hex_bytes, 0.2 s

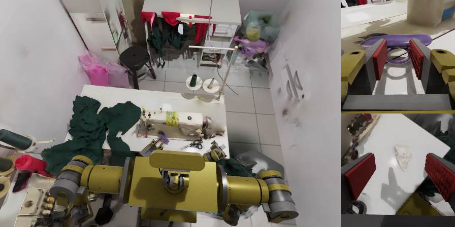R 368 1251 304, 34 88 32, 57 8 -82, 64. L -47 1284 371, 58 36 73, 79 0 -62, 29. Camera 1326, 1 91 42, 100 -1 0

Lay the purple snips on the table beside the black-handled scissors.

80080080080080080034180C82C80A803801801B35
